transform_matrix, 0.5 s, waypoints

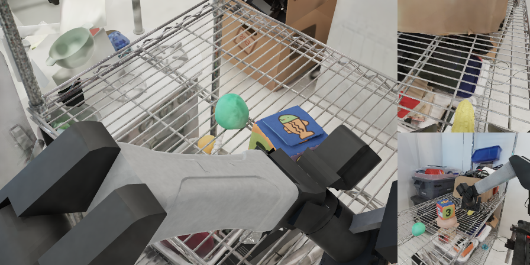R 566 -213 23, 27 -78 -57, -95 -32 -1, 74. Camera 235 -228 605, 47 47 -75, 71 -71 0
matrix: 0.173 -0.947 0.270 0.566 -0.544 -0.321 -0.775 -0.213 0.821 -0.013 -0.571 0.023; gripper: 0.074

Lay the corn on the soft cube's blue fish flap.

matrix: 0.192 -0.941 0.278 0.568 -0.548 -0.337 -0.765 -0.213 0.814 -0.005 -0.581 0.017; gripper: 0.062
